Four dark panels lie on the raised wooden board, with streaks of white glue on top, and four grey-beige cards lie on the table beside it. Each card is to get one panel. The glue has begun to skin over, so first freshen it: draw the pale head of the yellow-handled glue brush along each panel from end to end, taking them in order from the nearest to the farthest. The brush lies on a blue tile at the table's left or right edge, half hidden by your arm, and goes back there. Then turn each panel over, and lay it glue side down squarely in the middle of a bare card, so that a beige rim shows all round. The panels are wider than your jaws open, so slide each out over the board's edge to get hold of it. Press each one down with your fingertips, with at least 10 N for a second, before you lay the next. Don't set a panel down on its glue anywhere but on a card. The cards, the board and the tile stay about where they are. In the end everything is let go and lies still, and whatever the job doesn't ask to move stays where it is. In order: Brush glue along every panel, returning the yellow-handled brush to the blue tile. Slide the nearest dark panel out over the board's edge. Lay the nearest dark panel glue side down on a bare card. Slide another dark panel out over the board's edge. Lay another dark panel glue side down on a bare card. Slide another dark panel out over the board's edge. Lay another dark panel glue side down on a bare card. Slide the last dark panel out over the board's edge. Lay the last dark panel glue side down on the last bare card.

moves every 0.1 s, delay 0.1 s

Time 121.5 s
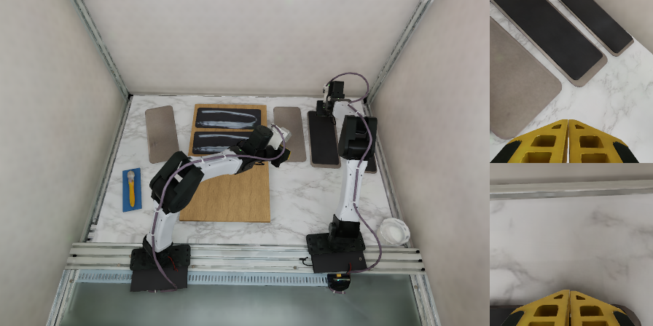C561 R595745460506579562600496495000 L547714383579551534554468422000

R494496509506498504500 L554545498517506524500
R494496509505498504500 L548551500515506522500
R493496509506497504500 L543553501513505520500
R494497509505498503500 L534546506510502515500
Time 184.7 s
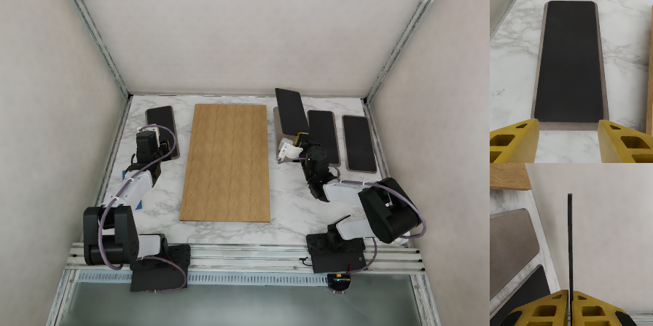C561 R553705399488517598515403519002 L420712390483561577598501521040

R509505497510504487499
R505506497507502495499
R502502497506501500499
R501500497504500502499
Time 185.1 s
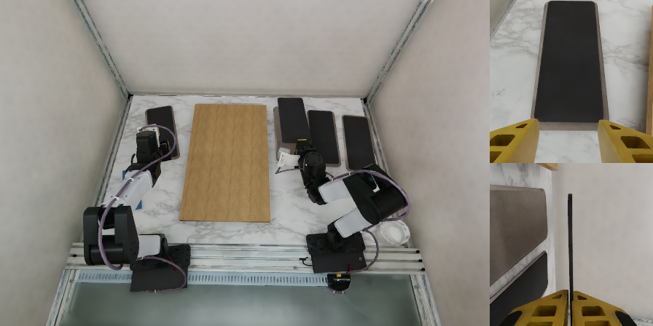C561 R555714399491520598496402520002 L420712390483561577598501521040

R500492497505500503499
R501488497506501503499
R502487497506501503499
R502487497506501503499
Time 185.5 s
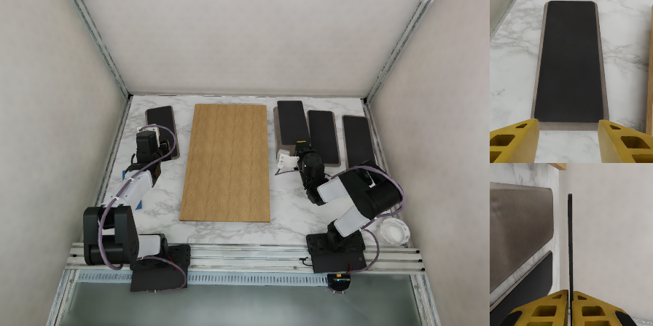C561 R555716399491522597495402521002 L420712390483561577598501521040

R501487497506501503499
R502487497506501503499
R501487498506501503499
R501488499505501503499
R501489500505501502499
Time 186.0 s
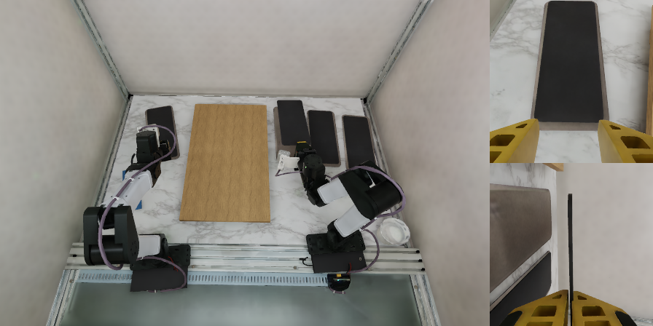C561 R554716398491520598496402519002 L420712390483561577598501521040

R502492500503501502499
R502495500
R502498500
R502498500
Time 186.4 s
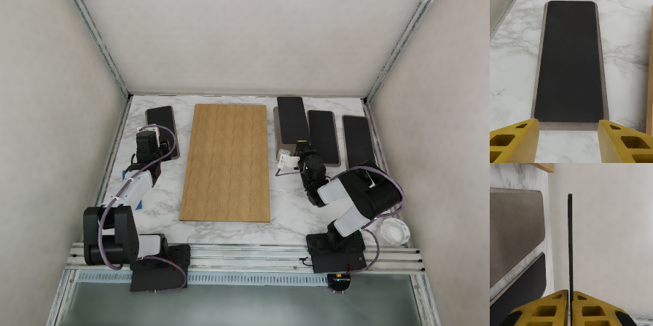C561 R554714398490516598498401516002 L420712390483561577598501521040

hold
hold
hold
R500503500
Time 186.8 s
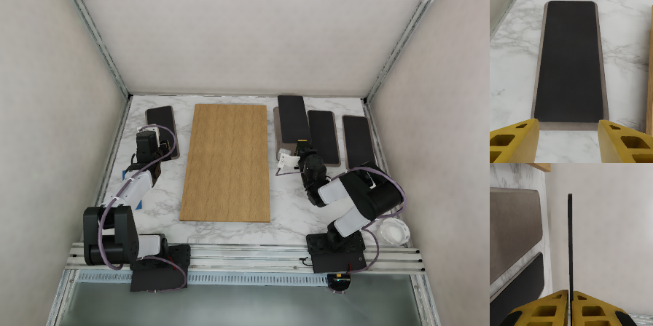C561 R555713398491515598498401515002 L420712390483561577598501521040

R500503500
R500506500
R500510499497500499499
R499514499497500500499
R499517500497500500499
R498523500496500500499
R497524500496500500499
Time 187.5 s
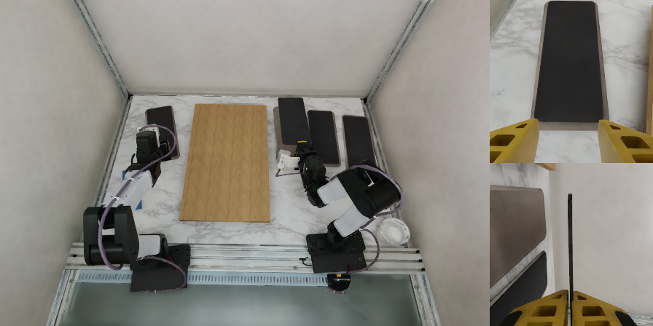C561 R555715398491517598497402517002 L420712390483561577598501521040

R497523501496500501499
R496522502496500501499
R496519502497500502499
R496515502
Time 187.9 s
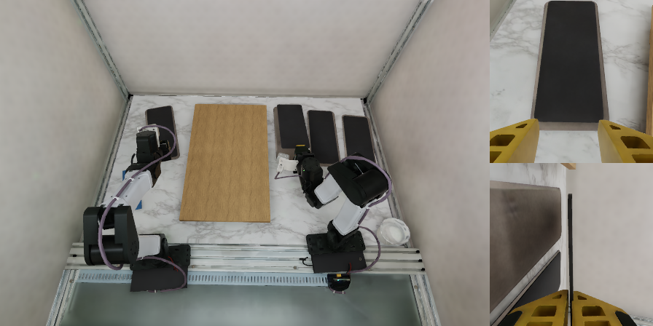C561 R555723398492523597496403522002 L420712390483561577598501521040

R496509502
R496504502
R497502502
R497502502
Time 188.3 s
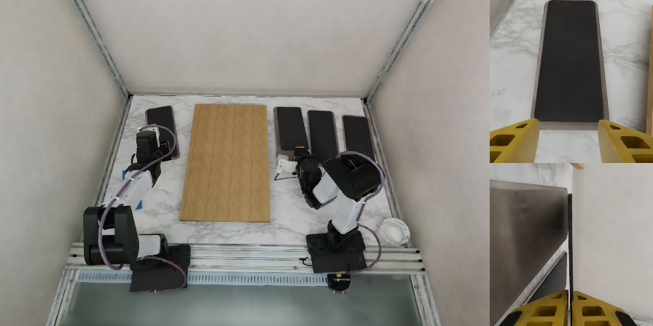C561 R555725398492523597497403523002 L420712390483561577598501521040

R497504502
R497504501
R497501502
R498499502
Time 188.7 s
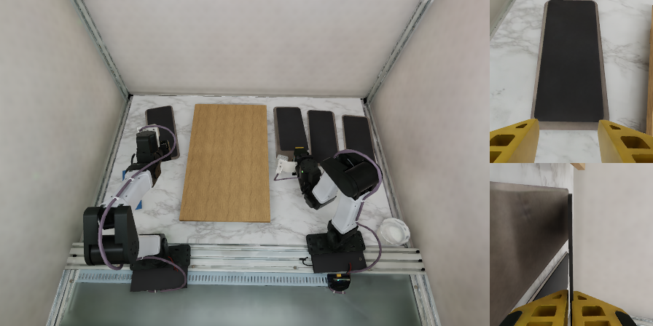C561 R554726398492524597498403524002 L420712390483561577598501521040

R499498502
R499498502
R499499502
R499499502
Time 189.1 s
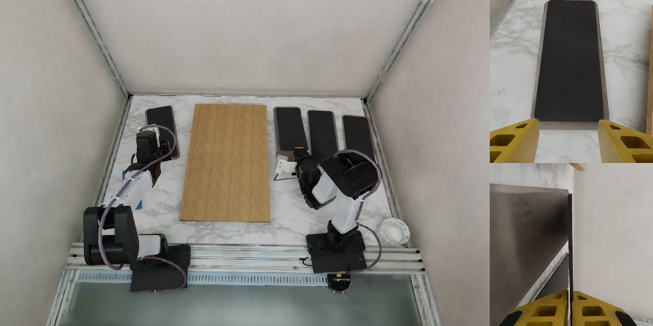C561 R554726398491523597498403523002 L420712390483561577598501521040

R499499502
hold
hold
hold
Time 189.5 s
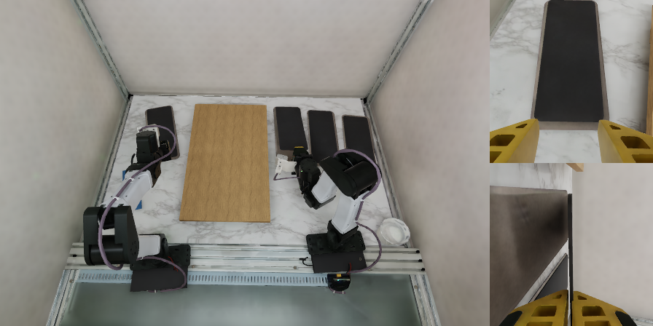C561 R554726398491523597498403523002 L420712390483561577598501521040

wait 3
R500501500499500499499
hold
R500503500
R500505500497500499499
R500507500496500499499
R500509500496500499499
R501510499495500498540
R502511499494500498540
R503515497491501498529
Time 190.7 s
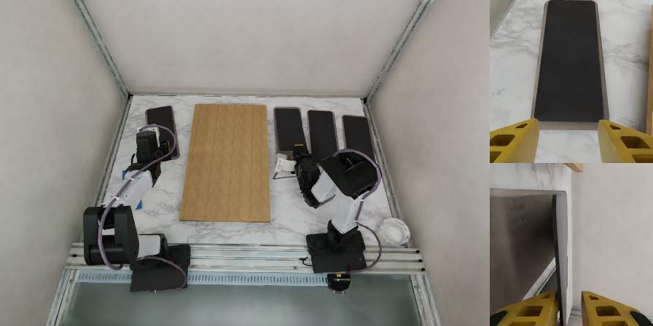C561 R554726399491523597498403523028 L420712390483561577598501521040

R505518495489502497505
R506523492483503497500
R508526490478504498500
R507526490473505499500
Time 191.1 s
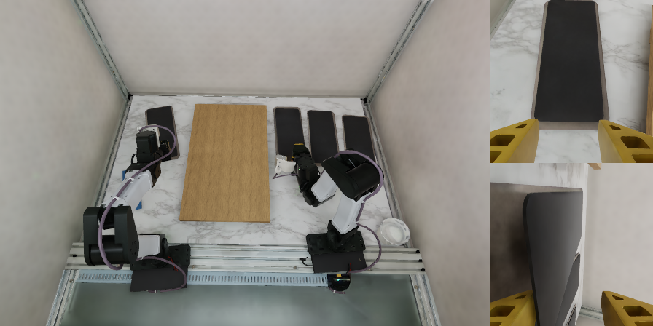C561 R554730398493532594498405532044 L420712390483561577598501521040

R507529488468505499500
R506527489469504499500
R505525489472502500500
R506521490479501500500
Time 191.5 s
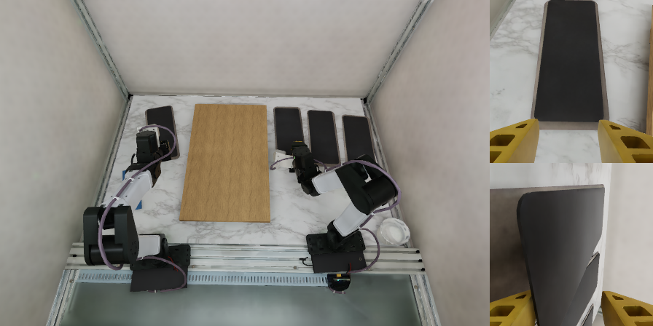C561 R553732400496549587501413549044 L420712390483561577598501521040

R506514492485501500500
R504509492490500500500
R503504494494500501500
R503503494495499501500
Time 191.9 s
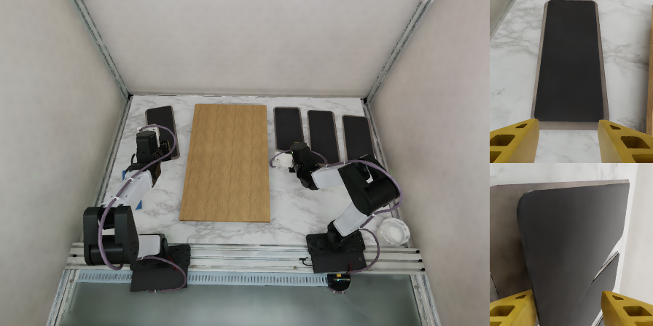C561 R554735399498559581502419559044 L420712390483561577598501521040

R503502495496499501500
R503501495496499501500
R503501495497499501500
R502501496
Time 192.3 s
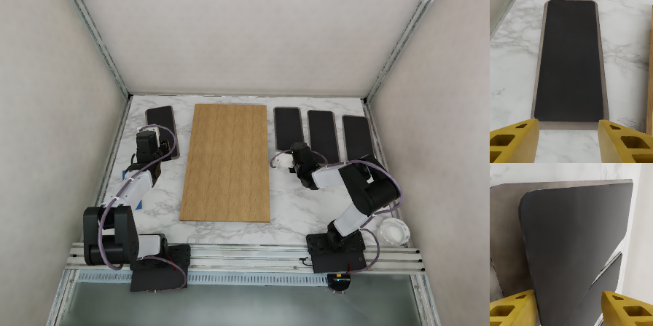C561 R554735399498560580502420560044 L420712390483561577598501521040

R501502497
R501503497
R501502498
hold
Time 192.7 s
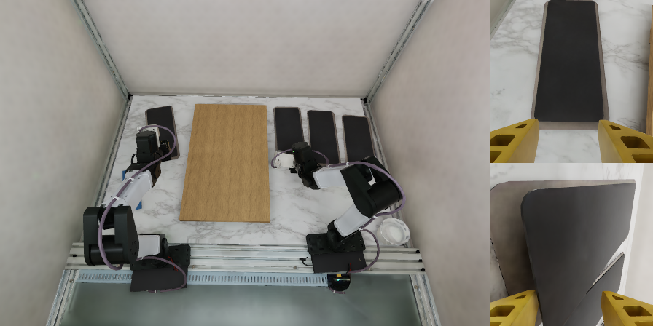C561 R554736398497561579502421562044 L420712390483561577598501521040

hold
hold
R502503498498501500500
R502505496495501500500
R502506492492500500500
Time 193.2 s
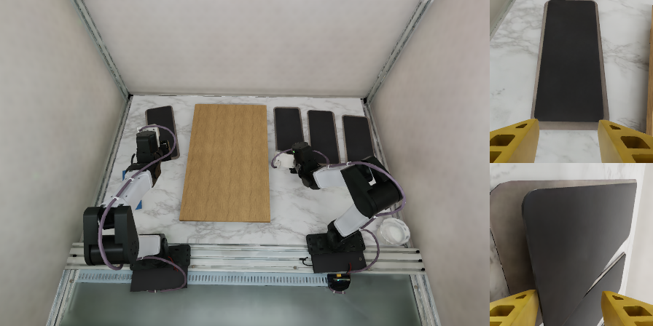C561 R555736398497562578502422562044 L420712390483561577598501521040

R500505490490500500500
R498501487489500500500
R496499483489500500500
R498497479490500500500
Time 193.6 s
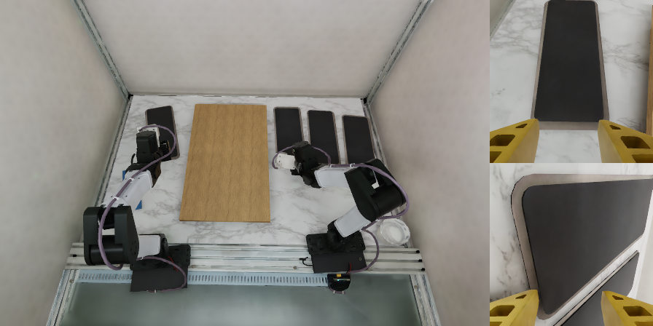C561 R555737395497569573503427569044 L420712390483561577598501521040

R500496476491501499500
R500493481491505501500
R501491487492509502500
R502495501489520508500
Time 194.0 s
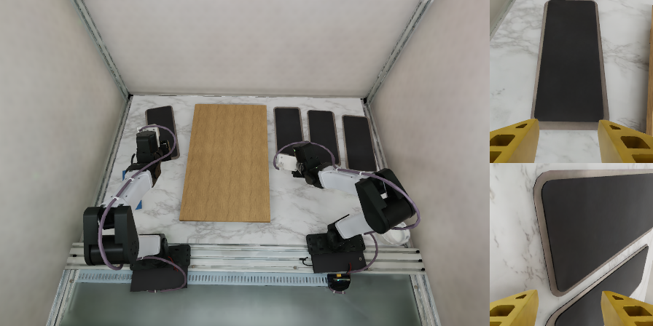C561 R556734390498574568507433574044 L420712390483561577598501521040

R503500510487529512500
R501507521483539517500
R502516524479546520500
R504521526476551522460
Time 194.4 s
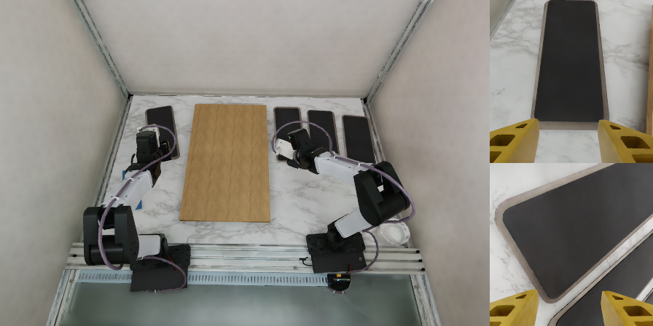C561 R554730396503580560537443574044 L420712390483561577598501521040

R504521525476553523460
R501523524475553523477
R500525521474553523500
R499528521475550522500
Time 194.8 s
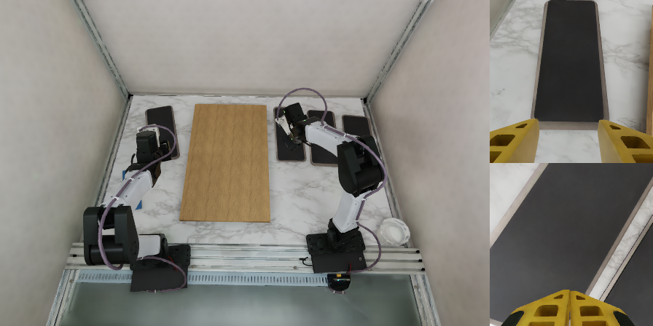C561 R554732411507590543581469549000 L420712390483561577598501521040

R499529520476546520500
R498532518480536516500
R497534516484527512500
R498537509488516507500
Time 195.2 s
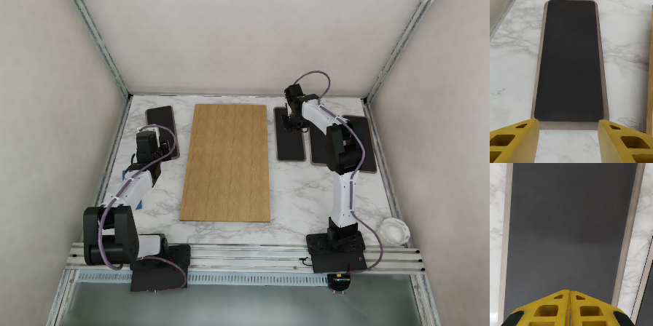C561 R553735424502595530599495512000 L420712390483561577598501521040

R498539505491508503500
R500541495491503500500
R502542491490500498500
R504542482488499497500
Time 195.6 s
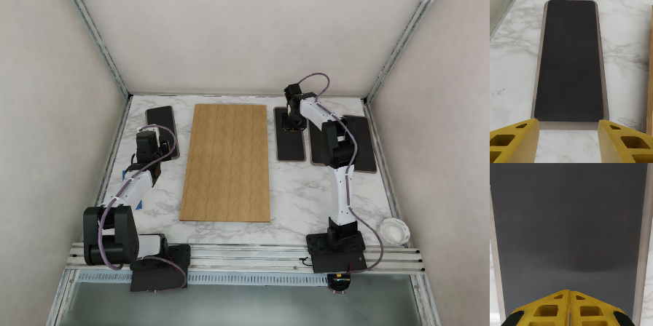C561 R552742427499597525600500501000 L420712390483561577598501521040

R506544475485499496500
R509549462480499495500
R513557449474499494500
R515565437469499493500
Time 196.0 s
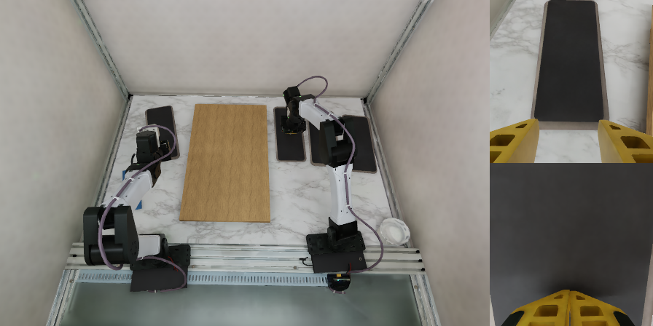C561 R552745426500597522600500501000 L420712390483561577598501521040

R518576423463499492500
R520584414459499491500
R522591406455499490500
R522591405454499490500
R523593403453499489500
R523593403454499489500
R523593404454499489500
R523592404454499489500
R523593404454499489500
R523592404454499489500
R522591405454499490500
R521587410457499490500
R521583415459499490500
R518572430466499491500
R515559445473499492500
R512542463482500493500
R510526478489500494500
R507507490496500496500
R503487503503500497500
R505472500510501497540
R507457496516501497540
R515447481523503497540
R519446474528504496531
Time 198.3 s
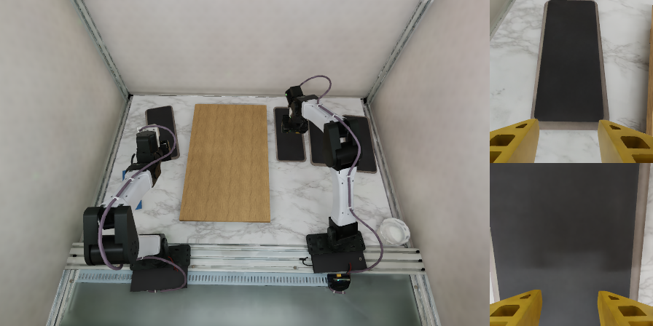C561 R554738423499596528600501500043 L420712390483561577598501521040

R524454463530505495523
R526459461531506494509
R526463459530505494500
R526462459530505494500
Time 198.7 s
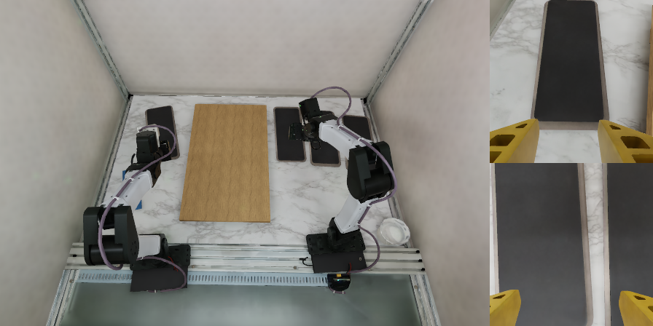C561 R562724406503586551600499495070 L420712390483561577598501521040

R523465465527505495500
R519468469524504496500
R512478482517503497500
R508488489510502497500
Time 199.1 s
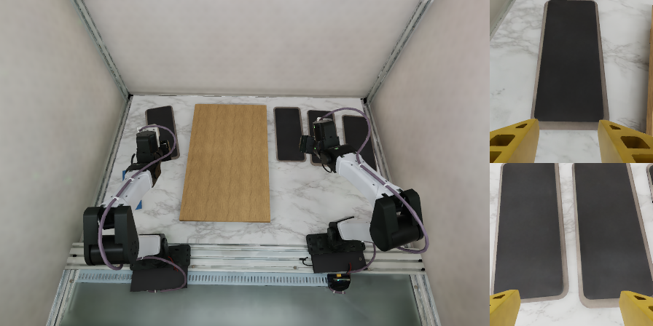C561 R569713392506571571600500492070 L420712390483561577598501521040

R504496498505501497500
R502502501503501497500
R501504501502501497500
R501504502502501497500
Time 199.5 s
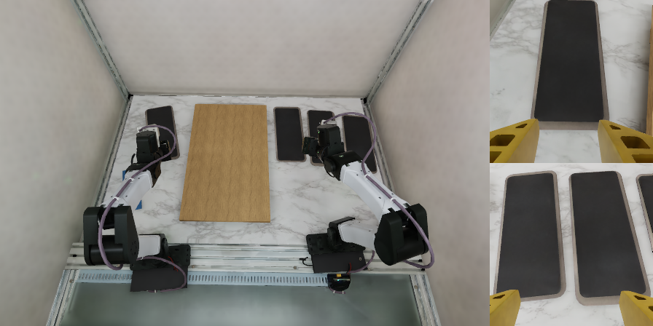C561 R570710390506567574600501491070 L420712390483561577598501521040

R501502502502501497500
R501502503502501497500
R501502502502501497500
R501501502502500497500
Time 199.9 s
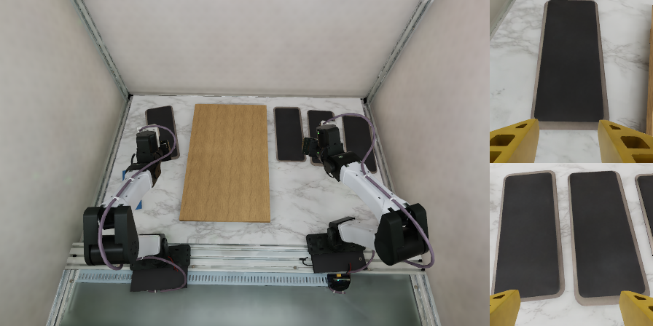C561 R571711390507566574600500490070 L420712390483561577598501521040

R501501502
hold
hold
hold
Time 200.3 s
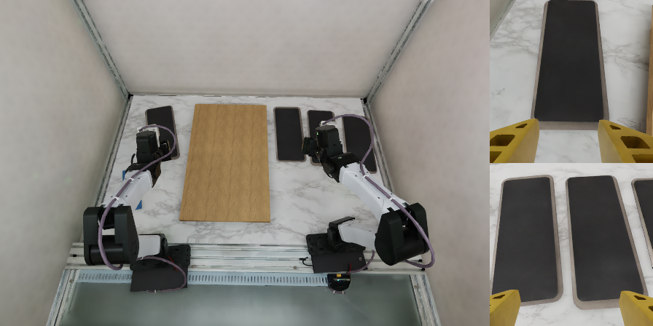C561 R571711390509565576599499489070 L420712390483561577598501521040

R499502499
R499502499
R499502499
R500502499
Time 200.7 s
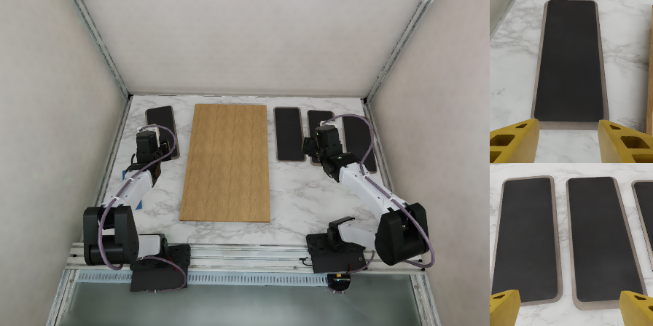C561 R571710391509565576599498490070 L420712390483561577598501521040

R500502499
R500502499
R500502499
R500502500
R500502500
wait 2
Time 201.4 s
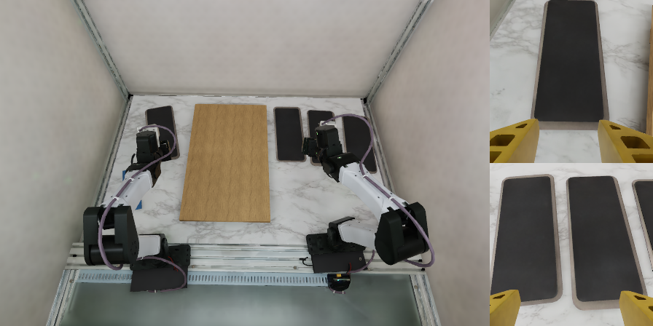C561 R571711391509565576600498490070 L420712390483561577598501521040

hold
hold
hold
hold
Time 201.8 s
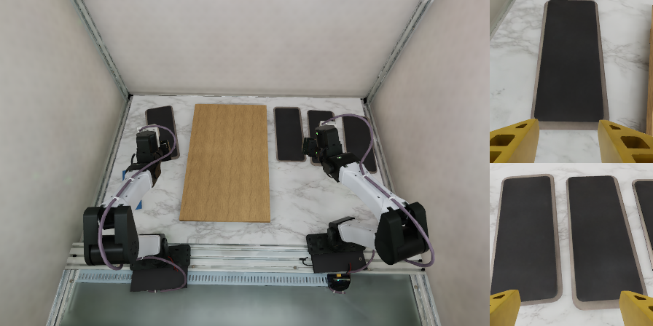C561 R571711391509565576600498490070 L420712390483561577598501521040

done
